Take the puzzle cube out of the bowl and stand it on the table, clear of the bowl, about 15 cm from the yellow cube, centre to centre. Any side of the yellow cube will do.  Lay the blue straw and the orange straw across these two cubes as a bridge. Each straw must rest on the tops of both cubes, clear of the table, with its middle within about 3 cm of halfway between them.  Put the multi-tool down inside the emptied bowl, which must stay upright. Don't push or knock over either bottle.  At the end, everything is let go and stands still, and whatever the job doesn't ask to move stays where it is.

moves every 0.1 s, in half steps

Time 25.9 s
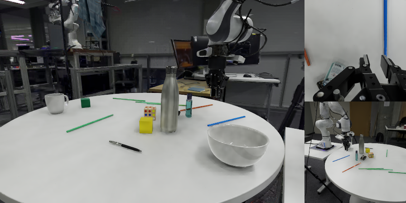C514 R569548452501600499537499407026e611410371

R581530493502486501500
R566522492502490501500
R565528495500490502500
R565534497500490502500
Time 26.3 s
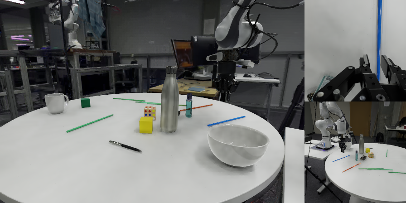C514 R580553451501600500541499409026e612410372

R567542498500490502500
R558538501500490502500
R546542501500492500500
R532540503500492500500
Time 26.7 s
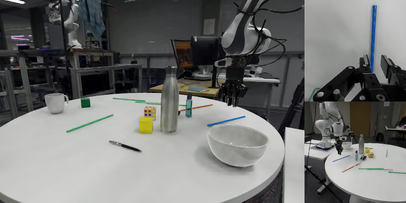C514 R590559451501600500545499411026e613411375

R523538503500494502500
R519534504
R515530505
R511524504500496500500
